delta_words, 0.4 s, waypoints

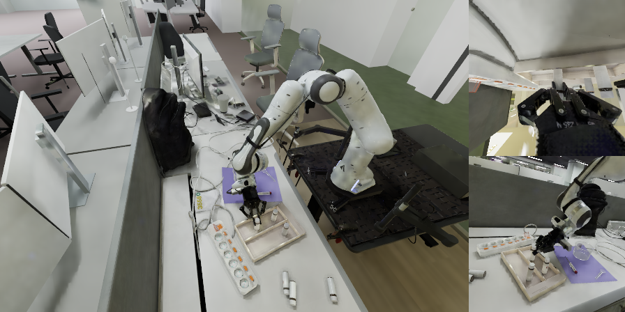R 99 872 489, 22 60 -76, 96 -3 26, 22. Camera 931, 0 68 73, 100 1 0

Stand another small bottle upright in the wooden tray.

R left 4 up 2 away 3 cw 1 tipleft 2 close 22
